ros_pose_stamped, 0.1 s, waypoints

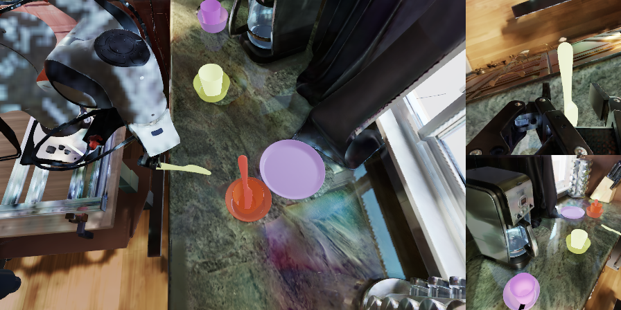R 297 -169 90, -10 1 -99, 29 96 -2, 46. Camera 463 -475 676, 3 45 -89, 100 -7 0
pose: {position: {x: 0.2973, y: -0.1687, z: 0.0899}, orientation: {x: -0.149, y: -0.987, z: 0.003, w: 0.053}}
gripper: {position: 0.0465}

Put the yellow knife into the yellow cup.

pose: {position: {x: 0.2884, y: -0.1597, z: 0.0757}, orientation: {x: -0.127, y: -0.992, z: -0.001, w: 0.024}}
gripper: {position: 0.0463}
